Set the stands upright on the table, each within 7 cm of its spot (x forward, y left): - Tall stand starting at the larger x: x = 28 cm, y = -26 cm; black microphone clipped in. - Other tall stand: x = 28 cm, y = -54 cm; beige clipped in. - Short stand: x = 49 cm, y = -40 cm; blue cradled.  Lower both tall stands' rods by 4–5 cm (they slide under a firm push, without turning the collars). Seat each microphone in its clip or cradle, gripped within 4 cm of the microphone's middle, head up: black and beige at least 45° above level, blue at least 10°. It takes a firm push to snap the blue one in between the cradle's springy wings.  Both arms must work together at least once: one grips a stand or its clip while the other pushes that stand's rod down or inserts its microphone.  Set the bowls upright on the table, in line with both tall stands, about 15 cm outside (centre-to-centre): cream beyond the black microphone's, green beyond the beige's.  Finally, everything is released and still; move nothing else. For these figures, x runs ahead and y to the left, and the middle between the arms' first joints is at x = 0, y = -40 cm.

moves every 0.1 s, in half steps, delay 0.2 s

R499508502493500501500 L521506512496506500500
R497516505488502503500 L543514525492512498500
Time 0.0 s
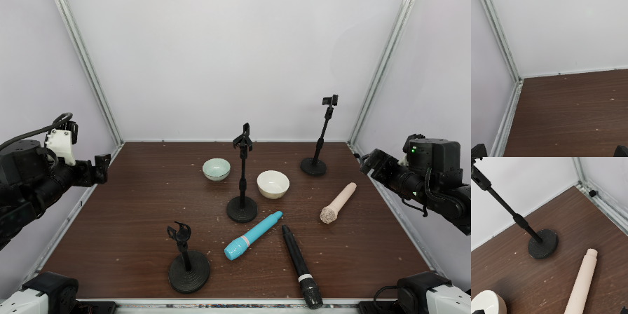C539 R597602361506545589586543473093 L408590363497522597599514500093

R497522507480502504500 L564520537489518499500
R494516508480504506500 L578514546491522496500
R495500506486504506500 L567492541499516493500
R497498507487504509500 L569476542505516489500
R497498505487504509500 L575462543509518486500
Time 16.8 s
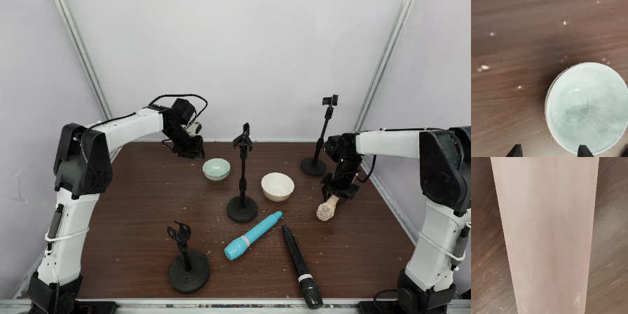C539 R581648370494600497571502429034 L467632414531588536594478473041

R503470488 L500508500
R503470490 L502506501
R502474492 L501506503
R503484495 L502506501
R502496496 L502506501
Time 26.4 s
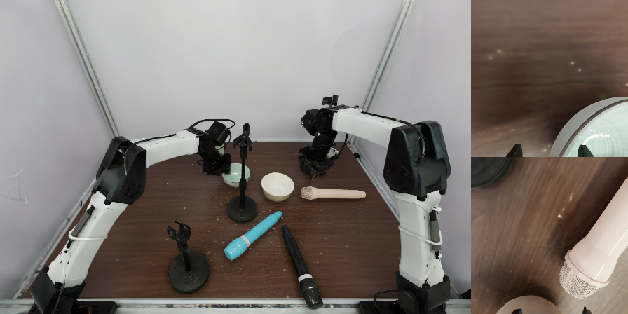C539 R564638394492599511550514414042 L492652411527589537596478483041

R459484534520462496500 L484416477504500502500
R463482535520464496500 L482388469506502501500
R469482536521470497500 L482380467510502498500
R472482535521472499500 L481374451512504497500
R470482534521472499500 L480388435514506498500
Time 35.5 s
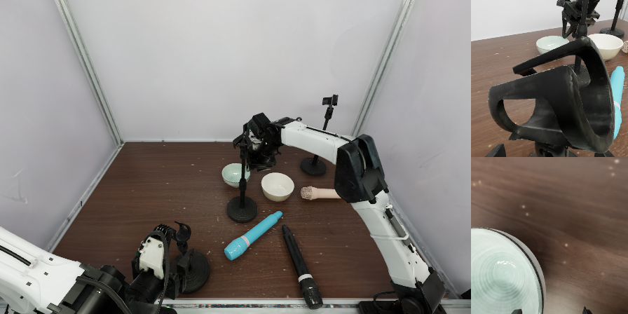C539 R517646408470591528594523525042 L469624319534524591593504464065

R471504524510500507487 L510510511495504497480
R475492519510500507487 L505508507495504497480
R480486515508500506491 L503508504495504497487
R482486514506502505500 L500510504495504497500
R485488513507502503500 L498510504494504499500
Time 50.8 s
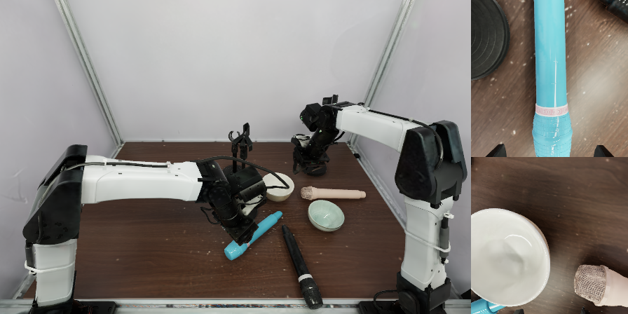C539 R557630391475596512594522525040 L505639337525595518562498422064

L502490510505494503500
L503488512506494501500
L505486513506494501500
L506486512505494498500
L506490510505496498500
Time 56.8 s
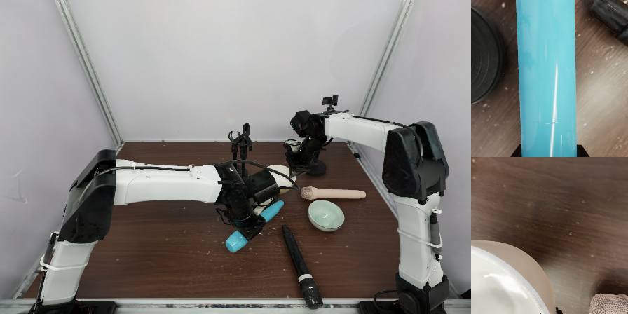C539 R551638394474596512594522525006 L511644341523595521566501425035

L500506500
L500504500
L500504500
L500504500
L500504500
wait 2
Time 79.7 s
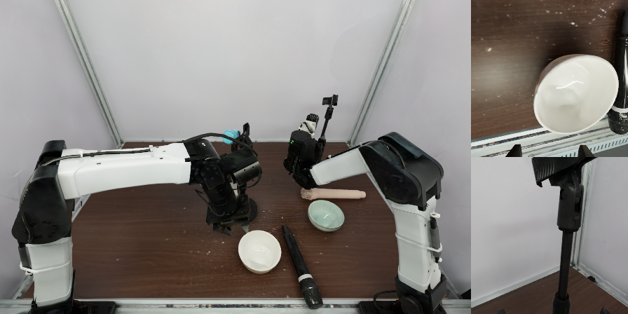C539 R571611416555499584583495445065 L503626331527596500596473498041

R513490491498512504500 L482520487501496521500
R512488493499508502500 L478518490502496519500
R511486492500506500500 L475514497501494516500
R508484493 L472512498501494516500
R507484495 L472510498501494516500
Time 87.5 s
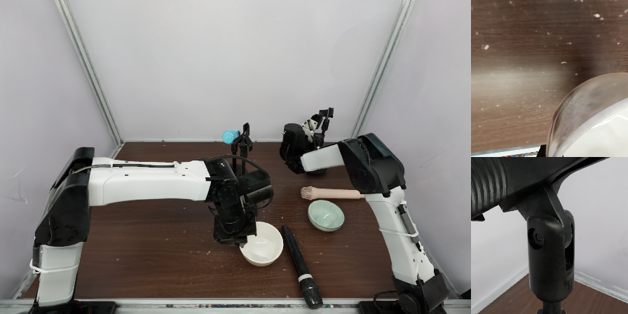C539 R584620428581501559559498419010 L505638328517599502599483499005

R502420496
R503416495505504503490
R503412495508504502490
R503406495512504503490
R503408495513504504490
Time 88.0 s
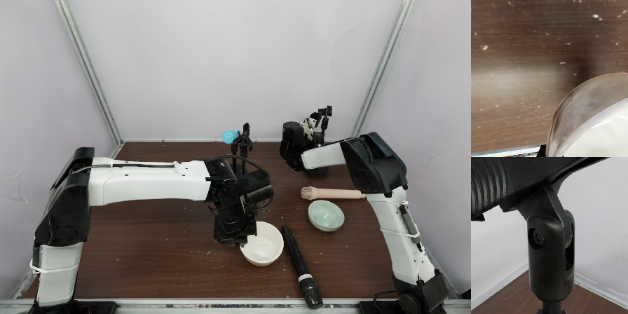C539 R584620429580502560559491420010 L505638328517598502598483499005

R503408495515506505490
R503408495516506508490
R503408495516506508490
R503410493518506509490
R503410493521504508490
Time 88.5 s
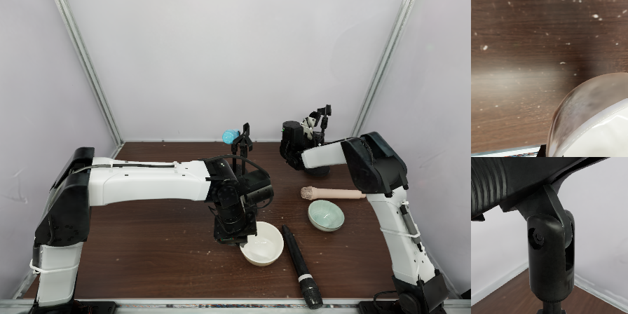C539 R584619429580503560559487420010 L505638328517598502598483499005

R504412491522504509490
R503416493524504509490
R501430494523504511490
R500452496518504509490
R499486497511502505490
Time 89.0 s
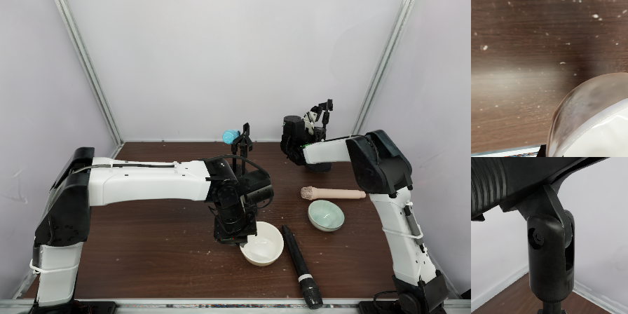C539 R584610429581501559559491419010 L505638328517598502598483499005

R498514499
R496528503
R496530505495498497490
R496530505493498497490
R496530505493498497490
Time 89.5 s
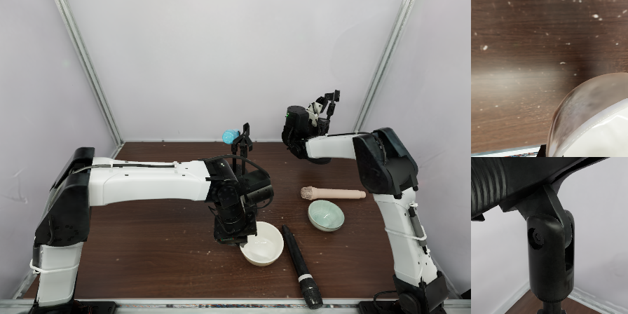C539 R584604428582500557557499418010 L505638328517598502598483499005

R496530505493498497490
R496528505493498497490
R496526505493498497490
R496520505495498497490
R496510503
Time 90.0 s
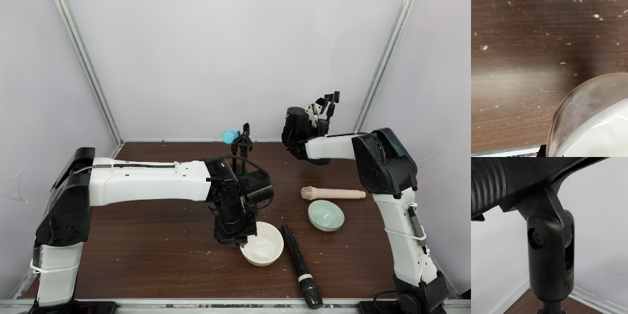C539 R584607428582500557557498418010 L505638328517599502599483499005

hold
R497494501
R499494502
R499494502
R500494500
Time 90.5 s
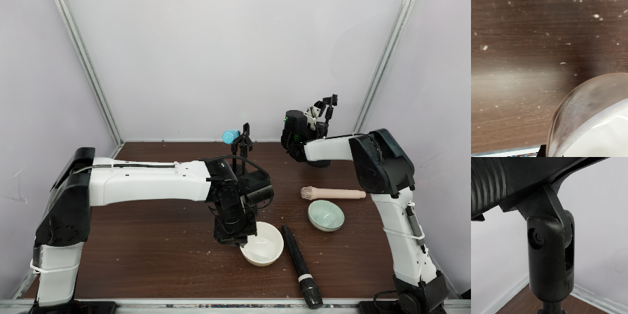C539 R584609428582500557557496418010 L505638328517599502599483499005

R500494500
R500494500
R501496498
R501494498
R501496498
R487474489502494501490 L477502511
R476452480502490501490 L453504524
R465430467502484501490 L427506532
R456400457504480502490 L406500539498502499496
R455386456505480503490 L414480536
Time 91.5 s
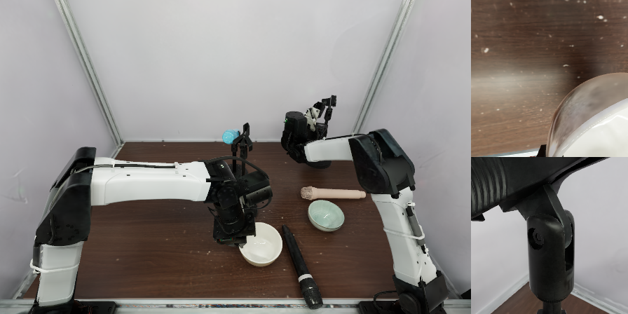C539 R583609427580501559559493420010 L501642330515599500599485499005

R455382456505480503490 L423470532503506490496
R459394456504480502490 L423476527503508490496
R462410455498480499490 L413486525501508494496
R470438466495484497490 L430490517500506496496
R468436465495484497490 L430490517500506496496
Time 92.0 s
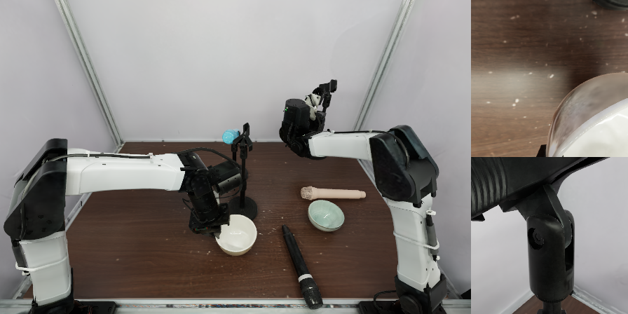C539 R575592421573500568568499427010 L487641337516599500599484501005

R467432462496482498490 L429488515501508494496
R462422455496480498490 L412490517500508496496
R468428460500482500490 L425490513500506496496
R468422456500482500490 L425490513502506496496
R468422456500482500490 L423494507499508497496
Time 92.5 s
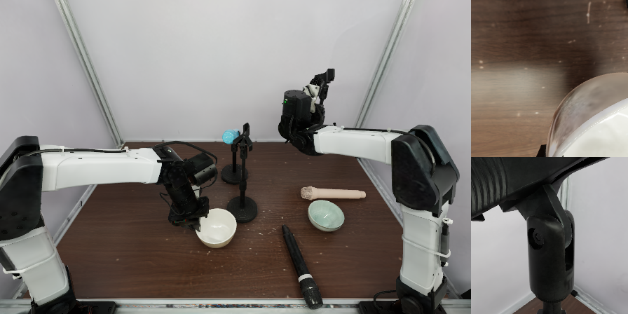C539 R569582415566501575575496434010 L473640343517599500599483501005

R464418454498480499490 L410496508497508496496
R470428461500482500490 L427494505499508497496
R470418457501482503490 L423494503498508499496
R471406455503482504490 L421496498496510498496
R467396449503480504490 L406500497494510499496
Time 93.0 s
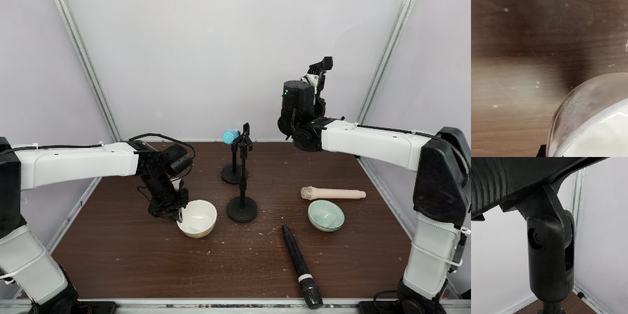C539 R562572408557501582582494444010 L459639350519598502598481502005

R475406455506482505490 L418500491496506500496
R475404450505482507490 L419500488496508500496
R475406450505482504490 L421500484494510499496
R469404445503480504490 L409502490494510499496
R476418453505482504490 L424502488493506501496
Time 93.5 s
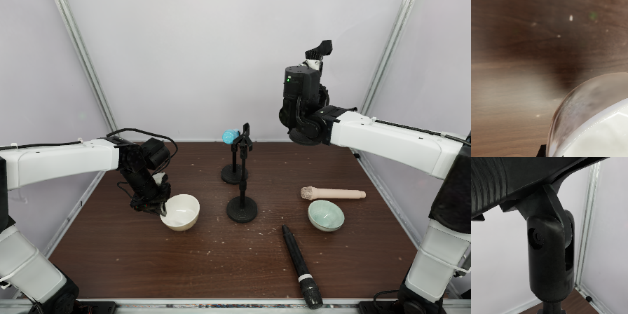C539 R556560401548502588588494453010 L446639355520598503598480500005

R476414448505482504490 L429502481493508501496
R479412448505482504490 L433502479492510498496
R473406440503478504490 L421502480492510498496
R479418448503480504490 L433504477492506498496
R478416445503480504490 L441504474492508498496
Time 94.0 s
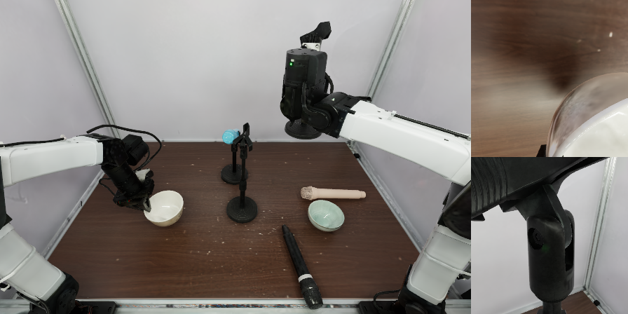C539 R548549394537502593593494463010 L431639360520598505598480502005

R480418444503480504490 L449504471490510497496
R471414440503478504490 L441504474490510497496
R476430448503480504490 L451504472490506497496
R472434447501478503490 L460508472490508497496
R468438447499478502490 L468512474488508497496
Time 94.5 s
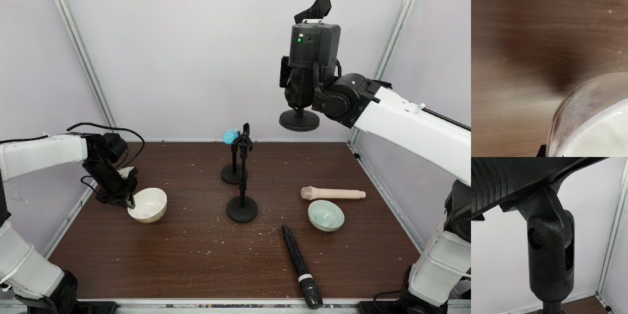C539 R542538386526501597597496475010 L420639362519598506598481501005

R460434441500476500490 L463516476488506497496
R463446453501480503490 L470516475488504497496
R448468461500478500490 L483526470487504496496
R431486467496476494490 L498536468487506496496
R414488461495472491490 L499548464485504495496
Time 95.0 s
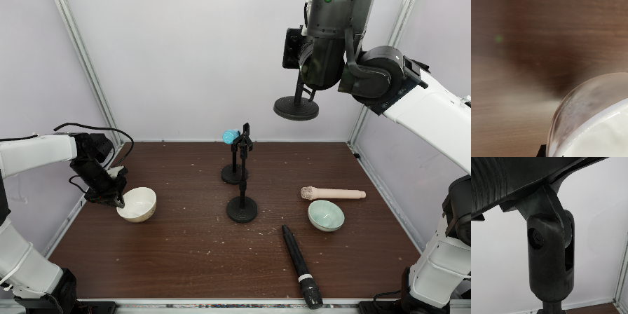C539 R538523374512499599599501488010 L412640363519598506598481500005

R425488466496476494490 L501546465485502495496
R427490463497474496490 L499540471488502497496
R430492462497476496490 L498532477492504498496
R420492455497472496490 L497532479495504502496
R431496464498478499490 L496530476493502501496
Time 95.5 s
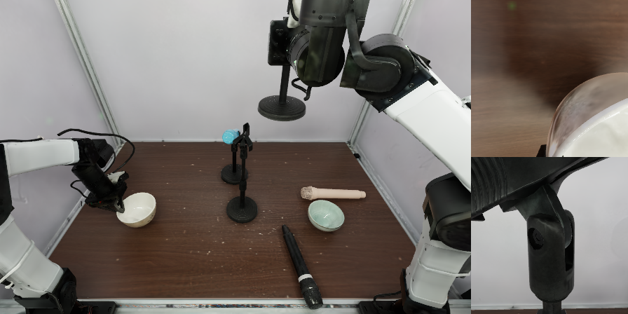C539 R526520368497501600600498503010 L411644362519598504598481499005

R423508465499476497490 L497526474490502502496
R421518466498476495490 L498520472488502501496
R410516461499472497490 L498518472488502501496
R425510466500476500490 L499518471489502499496
R420516468499474502490 L498516472489502499496
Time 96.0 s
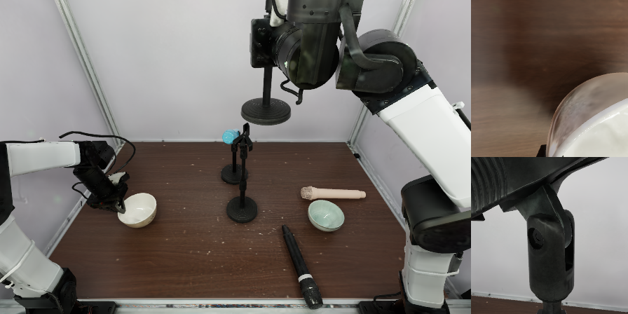C539 R513520360483501599598497517010 L411646363518598505598482498005

R421520471499474502490 L500514473491502500496
R411524468499474502490 L499510479491500500496
R422520474501478503490 L498506486
R414530476500476504490 L498502490
R415532479501474507490 L499500493
